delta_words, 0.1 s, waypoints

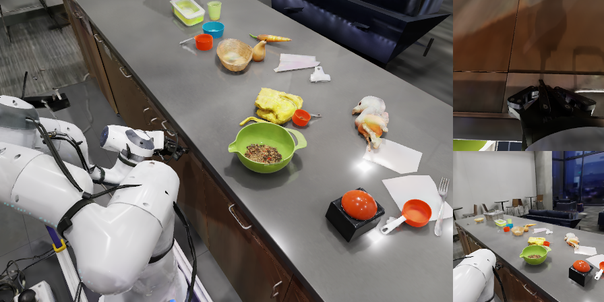R -161 902 862, 66 63 41, -54 1 84, 0. Camera 787, 0 72 69, 100 0 0

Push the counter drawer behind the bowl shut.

R up 3 away 10 tipaway 1 ccw 1 tipright 1
